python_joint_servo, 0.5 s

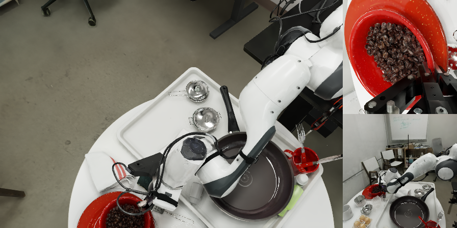R joints -9 95 1 -37 0 165 -90, 857 -134 49, 54 -8 -84, -83 13 -55, 8. Camera 890 32 1025, -31 -33 -89, -73 69 0
arm.servo_j([-0.166, 1.657, 0.012, -0.639, 0.001, 2.878, -1.578])
arm.gripper.move(0.008)

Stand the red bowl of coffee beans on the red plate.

arm.servo_j([-0.165, 1.691, 0.012, -0.590, 0.001, 2.854, -1.578])
arm.gripper.move(0.000)
